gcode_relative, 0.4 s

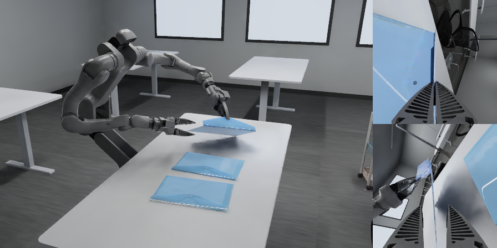R 375 94 130, 76 60 -24, 8 -45 -89, 59. L 556 184 185, 59 -60 -54, 47 -29 83, 1. Camera 982 -1666 838, -32 88 -34, 94 34 0

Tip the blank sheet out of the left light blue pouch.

T1 G91 G1 X7.1 Y5.2 Z-1.7 A0.0 B0.0 C0.0 S60.3
T2 G91 G1 X-0.5 Y0.5 Z-1.4 A0.1 B0.1 C0.0 S0.0
